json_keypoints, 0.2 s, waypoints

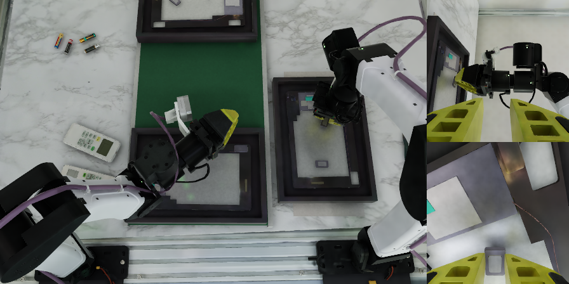R 310 -252 42, -1 0 -100, -39 -92 0, 15. L 271 -30 158, 63 -78 -4, 3 -4 100, 20. Camera -1 -2 856, 30 2 -95, -2 -100 -3
{"right": {"points": [311.0, -251.9, 161.6, 316.5, -235.7, 41.5, 302.7, -268.0, 41.7]}, "left": {"points": [195.3, 62.8, 163.0, 271.3, -31.1, 177.6, 270.2, -29.6, 137.7]}}

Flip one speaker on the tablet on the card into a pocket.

{"right": {"points": [313.7, -238.9, 221.2, 318.6, -225.8, 101.1, 305.8, -251.7, 101.2]}, "left": {"points": [212.1, 41.7, 161.8, 287.7, -52.1, 178.5, 287.1, -51.1, 138.5]}}
